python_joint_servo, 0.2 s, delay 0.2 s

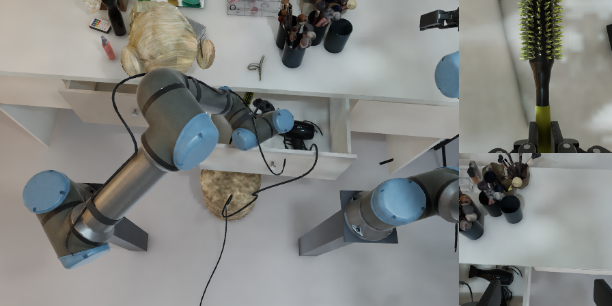R joints -73 -54 -111 -77 83 15, 376 -509 431, 49 1 -87, 1 -100 0, 87. L joints -143 -146 -91 -47 119 -38, 362 -41 -160, 29 44 -85, -25 -82 -51, 15. Camera -224 -8 1129, 35 -1 -94, 2 -100 2
right.servo_j([-1.272, -0.948, -1.944, -1.346, 1.455, 0.254])
right.gripper.move(0.087)
left.servo_j([-2.504, -2.546, -1.584, -0.825, 2.081, -0.666])
left.gripper.move(0.015)

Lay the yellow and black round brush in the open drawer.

left.servo_j([-2.429, -2.638, -1.563, -0.723, 1.888, -0.850])
left.gripper.move(0.000)
